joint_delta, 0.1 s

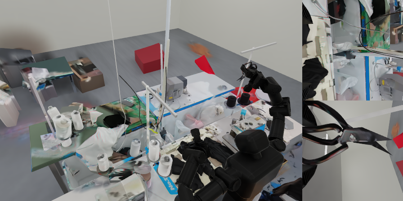R joints 60 -122 -129 -95 61 -43 92, 491 -428 679, 82 -57 2, 55 81 21, 68. L joints 17 86 55 -150 154 37 72, 368 226 291, 80 -13 -59, -15 -99 2, 94. Camera -289 914 1371, 69 -40 -61, -51 -86 0

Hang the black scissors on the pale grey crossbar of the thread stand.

R426360581620641432512459
